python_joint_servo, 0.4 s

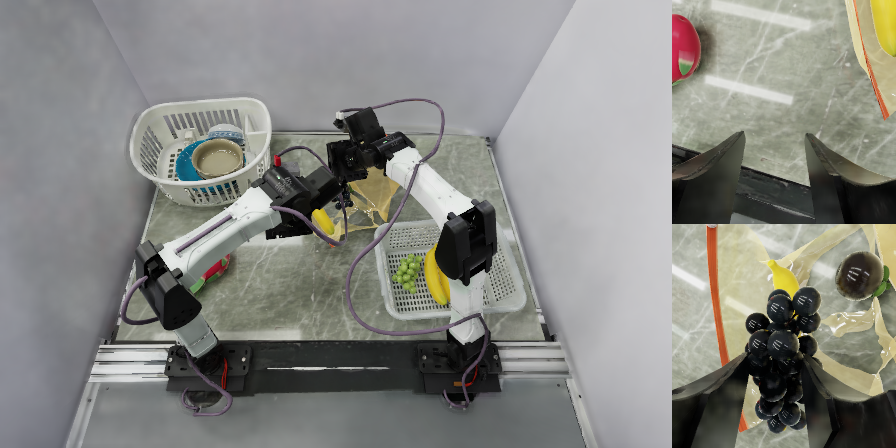R joints 31 117 111 -44 -12 15, 423 -6 196, 44 50 -75, 42 -85 -31, 40. L joints -49 96 98 -84 -33 -58, 250 116 226, 49 25 -84, 23 -96 -16, 49. Camera -174 12 962, 51 -2 -86, -1 -100 1
right.servo_j([0.533, 2.044, 1.931, -0.765, -0.206, 0.257])
right.gripper.move(0.040)
left.servo_j([-0.862, 1.679, 1.709, -1.458, -0.568, -1.012])
left.gripper.move(0.049)

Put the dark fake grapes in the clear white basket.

right.servo_j([0.520, 1.788, 1.636, -0.714, -0.168, 0.301])
right.gripper.move(0.000)
